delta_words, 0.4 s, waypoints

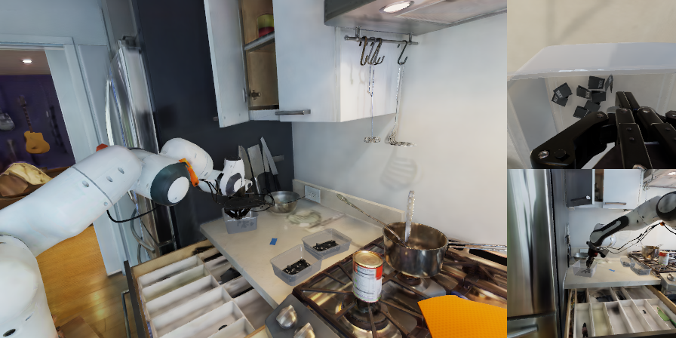R -121 537 1106, -5 96 27, -99 -1 -14, 3. Camera 580, -2 25 97, 100 9 0

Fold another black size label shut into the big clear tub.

R left 1 up 3 near 1 ccw 1 open 13
